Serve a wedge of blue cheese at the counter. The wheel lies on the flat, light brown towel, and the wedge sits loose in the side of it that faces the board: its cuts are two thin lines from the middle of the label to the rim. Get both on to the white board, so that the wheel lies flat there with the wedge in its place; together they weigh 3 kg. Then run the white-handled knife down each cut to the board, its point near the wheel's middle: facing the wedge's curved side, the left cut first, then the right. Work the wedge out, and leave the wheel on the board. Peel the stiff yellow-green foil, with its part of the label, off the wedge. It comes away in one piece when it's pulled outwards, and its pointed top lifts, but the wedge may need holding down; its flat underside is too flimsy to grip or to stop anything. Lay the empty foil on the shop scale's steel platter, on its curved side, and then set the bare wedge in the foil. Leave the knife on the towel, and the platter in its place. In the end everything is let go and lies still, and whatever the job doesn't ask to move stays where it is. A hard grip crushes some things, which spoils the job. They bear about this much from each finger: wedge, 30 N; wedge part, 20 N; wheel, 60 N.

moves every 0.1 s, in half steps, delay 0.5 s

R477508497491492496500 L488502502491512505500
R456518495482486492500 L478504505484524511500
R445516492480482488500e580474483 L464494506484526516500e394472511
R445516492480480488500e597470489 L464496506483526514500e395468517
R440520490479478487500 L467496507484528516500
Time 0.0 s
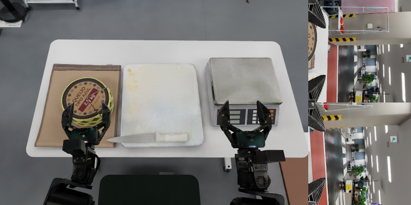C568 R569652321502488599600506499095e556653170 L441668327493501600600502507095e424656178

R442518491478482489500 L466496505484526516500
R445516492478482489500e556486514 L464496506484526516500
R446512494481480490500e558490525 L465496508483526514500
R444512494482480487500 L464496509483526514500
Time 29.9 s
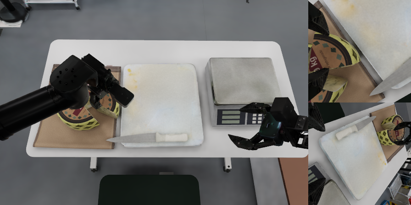C568 R562672302441572536552500585095e624581208 L451697335492599507440500420070e396617271

hold
hold
R474508510506492499493 L498490497
R446516523512484498493 L497480495
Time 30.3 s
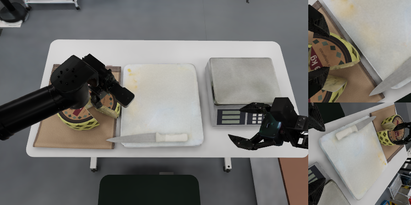C568 R562672302441572536552500585095e624582209 L451698335492599506440500420065e397617272

R430520526516482500493 L497474495
R432520526516484500487 L496470497501494497500
R433520524515482498490 L496468497501488497500
R433520524514482497493 L496468500503488496500
R432520526515484498488 L497478499503486496500
R431520529517484497491 L492490498500482496500e493488499
R434520525515484498493 L495496496500482496500e494488501
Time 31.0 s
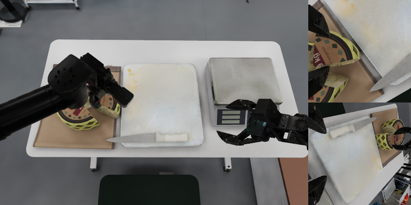C568 R552675306439570537543490590087e625589214 L450695334491599505440499420065e395616271

R434518525515484498489 L488496500501480497494
R432520526515482498491 L492498498500478496494
R431520525515482498493 L491500496500476496495
R432518526515484498489 L493500495500476496495
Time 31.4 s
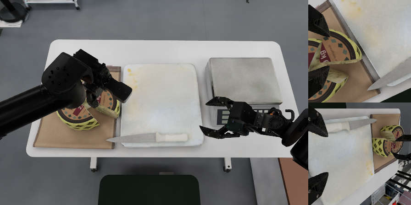C568 R539679312436567537531479593075e623600221 L449690333493600505449501414065e394615270

R431518525515482498490e463560532 L493500495499476494500
R431518525515482498493e460560531 L493500495499476494500
R432520526513484499489 L491502496500474496495
R432520526515484498491 L493502495500474496500
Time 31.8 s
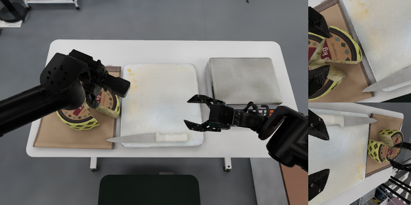C568 R526684317433565536519467593064e619611229 L447690333495600504463502407061e393614270

R434520525515484498493 L494500494499476494500e497496499
R434520525515482498489 L494500494499478494500e497494499
R434520525517482497491 L488498500501476497500
R434520525514484497493 L490498499500476496500
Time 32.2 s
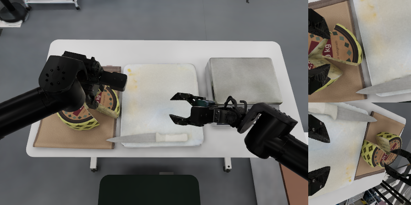C568 R512688322430562535506456590053e612622236 L445690332497600503481502402057e393615269

R434520525514484497489 L494500497499476494494
R433518528517482497490 L493500495499476494494
R435520527517482497493 L493502495500476496495
R436524529512486498491 L493500495500476496495
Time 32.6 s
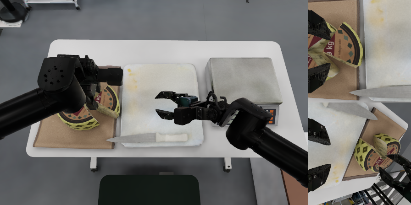C568 R499692327427559533494446584042e603630243 L443690331500600502499502400053e392615269

R438528528511488499493 L494500494499476494500
R445528524511490499495e437520526 L495500496500478496500
R467518514505494497500e459514513 L499502498501486497500
R474518510
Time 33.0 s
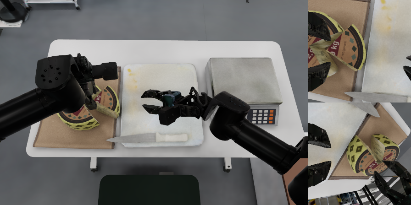C568 R486696332424557531483437575030e592635251 L441690331503600502517501401049e392617268

R476522511
R473520508
R479516507
R483512507
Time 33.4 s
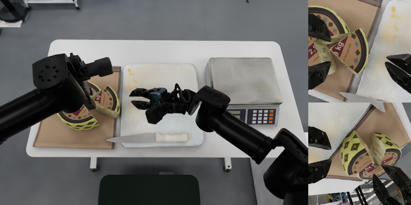C568 R475701337422556529476431568023e580638258 L439690330505600502533500406045e392618268

R487512505
R487510505
R487508505
R487508505
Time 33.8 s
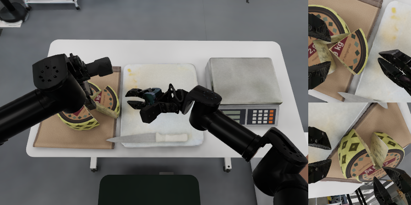C568 R470705339422556528475432569023e574640260 L439690330506600503534500406045e393619268

R489508504
R492504502
R497500502
R497498502
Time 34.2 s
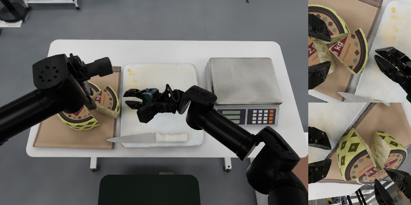C568 R468708340422556528475432569023e571640261 L439690330506600503534500406045e393619268

R496498500
R496496500
R497498499
hold
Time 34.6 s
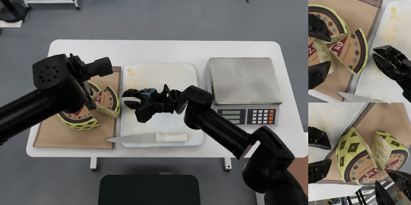C568 R467709340422556528475432569023e569641262 L439690330506600503534500406045e393619267

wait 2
L500508500502492495500
L502516499502486492500
L503522496502484492500
L505522497502482492500
L505526497502486492500
L503528498502490495500
L502534495
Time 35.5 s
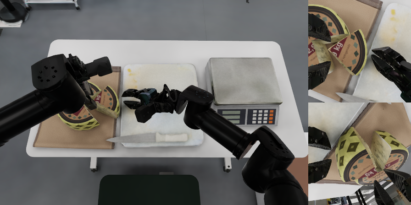C568 R466709340422556528475431568023e568641262 L440691330508600504537501407045e393620267

L501536497
L502530495
L502520492
L505516493
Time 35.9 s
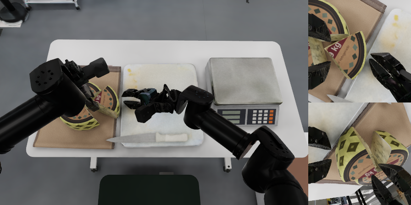C568 R466709340422556528475431568023e568641262 L440696330513599508547501412045e393626264

L507514492
L509516491
L508518489
L509520488
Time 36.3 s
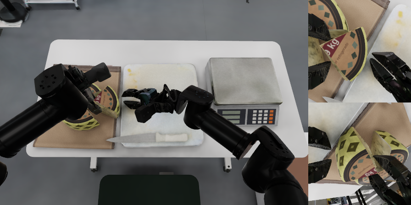C568 R466709340422556528475431568023e568641262 L441702329513599507548500413045e395630262

L509520488e508522486
L509520491e509522488
L509522491
L504520495
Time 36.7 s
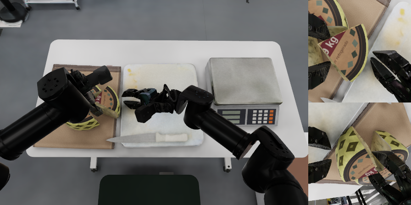C568 R466709340422556528475431568023e568641262 L441704328513599508549501413045e395632261

L503518496
L503518496
L503514496
L503508496
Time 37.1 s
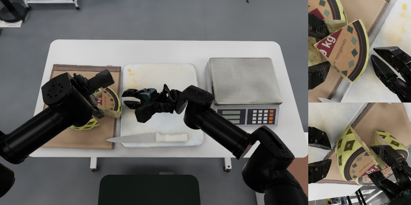C568 R466709340422556528475431568023e568641262 L443708327513599508549501413045e397635259

L503504496
L503502496
L503502496
hold
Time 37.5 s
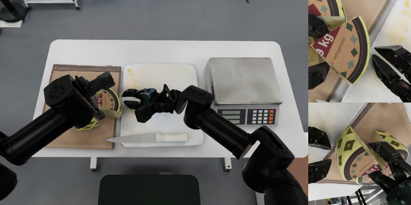C568 R466709340422556528475431568023e568641262 L443711327513599508549501413045e398637258

hold
R485498497503498501500 L498500505499506498493
R474498494504494500500 L495500512499512498493
R470498492503494498500 L493498513500510500490
R480498497 L494496510500506500493
R483496494 L499494507500504500491
R482494487 L504494507501502502493
R481492486 L506494506503500501495
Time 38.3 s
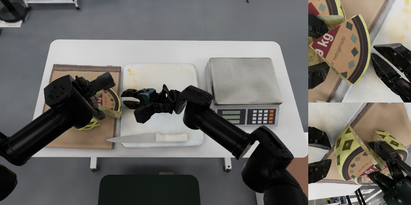C568 R464709340422556528474431567023e568641262 L443712327514599507546500411043e397637258

R481494486 L510494506502500499494
R476492481 L514494504502500499495
R475492480 L516492505
R478492480500494504500 L515492506501502497506
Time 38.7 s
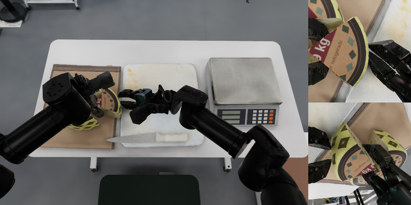C568 R462709340423557528473430566023e566641262 L442711328514599506542500409034e397636259

R478492480500494504500 L514494504
R478492480499494503500 L514494504
R478492480499494503500 L514494504
R478492480497494504500 L514494504
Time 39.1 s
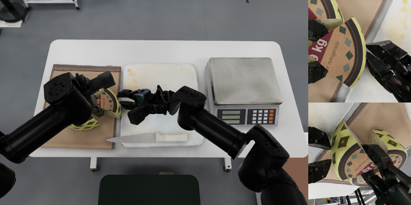C568 R461709340424557530473430566023e566641262 L442711329513599506543500410030e397636259

R478492480498494505500 L514494504
R478492480500494504500 L514494504
R476492481 L514494504
R476492481 L514494504
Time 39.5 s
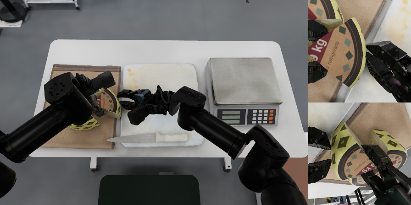C568 R461709340424557530473430566023e566641262 L442711329513599506543500410030e397636259

R476492481 L514494504
R476492481 L514494504
R478492480 L514494504
R478492480 L514494504
R476488481 L516490507502502499505
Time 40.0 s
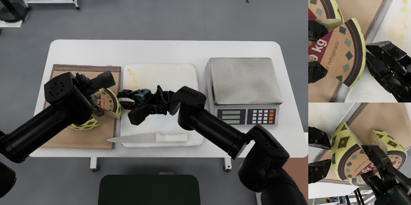C568 R461709340423557529472429565023e566641262 L442711329513599506543500410030e397636259

R474486482 L519486510
R474476482497496504500 L519478510
R473466481497496504500 L517470509
R473458481499496507500 L516464507503506496500
R472454479499498507500 L514460508503508498500
R476456477499500507500 L516464507503508498500
R477458479499498507500 L517466509505508497500
R473468481499496507500 L514474508505506497500
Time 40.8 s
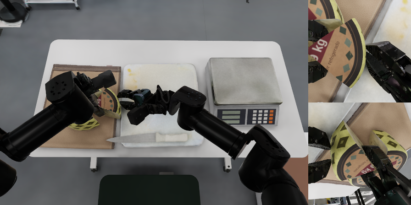C568 R461709339424559529472430566023e567641262 L443710328512599505544499410029e398635260

R471474482499496507500 L512482509
R472480483499496507500 L514486508
R472480483499494507500 L515488510
R472480483499494507500 L515488510
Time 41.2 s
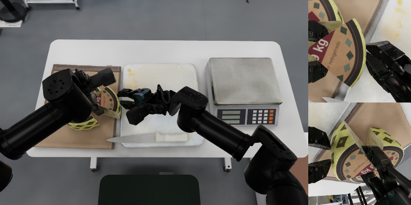C568 R462704338425559531473431567023e570641261 L443706328513599505541499409029e396632261

R472480483499494507500 L515488510
R472480483499494507500 L515488510
R472480483501494506500 L515488510
R472480483501494506500 L515488510
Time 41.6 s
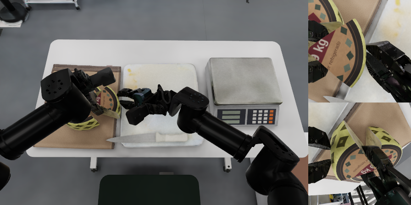C568 R462703338425559531474431567023e571641260 L443704328513599505540499408029e396632261

R472480483501494506500 L515488510
R472480483499494507500 L515488510
R472480483499494507500 L515488510
R472480483501494506500 L515488510
R477476483501496506500 L517484509503506498500
R480472481499498507500 L518480508503506498500
R490472478499504507500 L529478507503512498500
R499472473498506508500 L535480506503516498500
R509476467498510508500 L548484503503522496500
R519480464496514509500 L556486501503526496500
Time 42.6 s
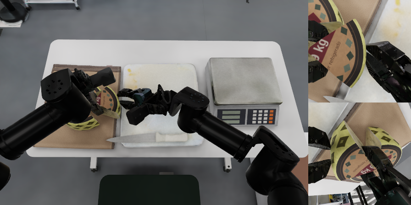C568 R462703338425558531474431567023e572641260 L443704328513599505540499408029e396632261

R526482460496518509500 L564488501503530498500
R531482462496520509500 L571490504503530498500
R538482461496520509500 L579490502503532498500
R539480460494522510500 L583490502503536498500
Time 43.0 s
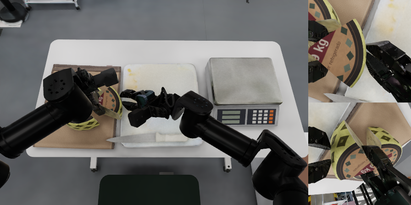C568 R466701336427558536479431569023e576642256 L447703327513599504533499406029e396631263

R513480470496512509500 L559490504503524496500
R511480471499512510500 L558490502503524496500
R525478468497520511500 L575490499503532496500
R515480469498512508500 L565490498501526497500
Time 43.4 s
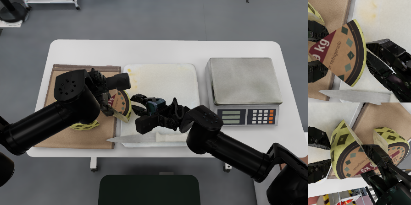C568 R478702332433558546493433574023e585644247 L457703326514599501515499401029e399630265

R514478472499514510500e511510455 L565490498501526497500
R526476469498522513500e512512443 L580490499503534496500
R510480474500514512500 L565492498503526496500
R509478475500514512500 L566492495501526497500
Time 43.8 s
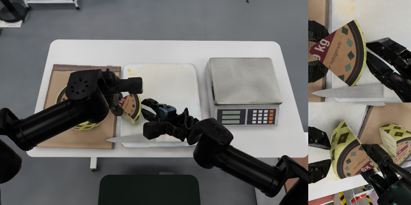C568 R489702328440558555506435576023e591645239 L467703326514599499497499400028e404630269

R524476473498522513500 L581492494501534497500
R509476479499514510500 L566490495503526496500
R505476481500514512500 L565492493501526497500
R520476478501522513500 L580492492500536496500
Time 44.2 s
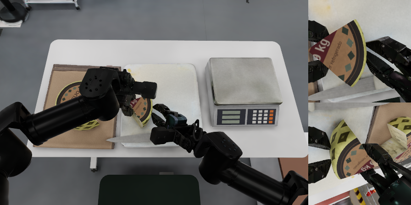C568 R499702324448559562520437575023e595646229 L478703326514599496480499402028e410629273

R532476475501528513500 L595492490502540495500
R530476476500528516500 L593492487500540496500
R505476488501514513500 L565492489498526497500
R501476493502512512500 L558492488498522497500
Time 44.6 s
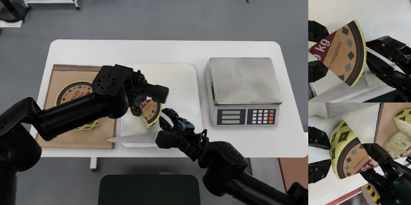C568 R508703320457559568533440573023e597646221 L487704325512599494464499407028e417628276

R505476493502518512500 L564494487500526496500
R502476495503514510500 L561494486500522496500
R496476497504510511500 L554494486500518496500
R495476498504510511500 L551494485497518495500
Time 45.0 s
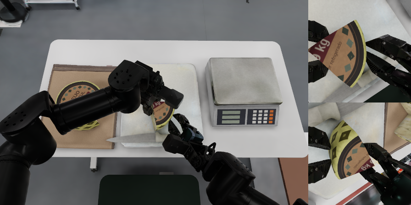C568 R519703315469559575550443565023e597647212 L500704325511599492443499418028e426626279

R494478501503508510500 L550494486497518495500
R486476503503504510500 L541492487497512495500
R484480504505502509500 L537496484499510494500
R485484506505504509500 L537500484499510494500
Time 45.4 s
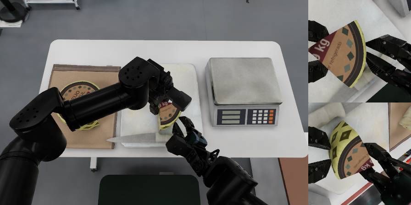C568 R524703313477559578559445559023e596648207 L506704325509599491433499426028e433625281

R487488505505504509500 L539502483498510497500
R484492504504500507500 L531506482498508497500
R483498503501498506500 L526508481497508495500
R483498503501498506500 L524508477497508495500
